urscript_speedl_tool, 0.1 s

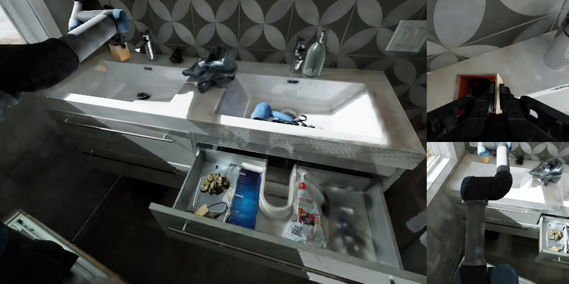R -498 385 1119, 9 87 49, 83 21 -52, 7. Camera 480, -4 71 70, 100 6 0

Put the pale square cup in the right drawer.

speedl(in_tool([0.002, -0.003, -0.020, 0.00, 0.00, 0.00]), a=5)
rq_move(233)
